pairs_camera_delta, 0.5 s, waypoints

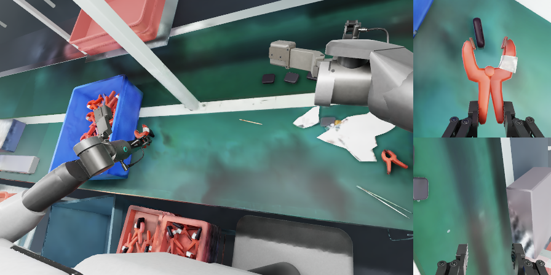R 297 -203 535, 41 -52 75, -11 -84 -53, 44. L -206 20 848, 22 -9 97, 83 -50 -23, 24. Camera 710, -44 -35 -83

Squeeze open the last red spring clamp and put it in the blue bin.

R: position x=+2 y=+0 z=-2 rotation rx=+0.1 ry=+0.0 rz=+0.2 grip=+1 | L: position x=+0 y=+0 z=-1 rotation rx=+0.0 ry=+0.1 rz=+0.0 grip=-24
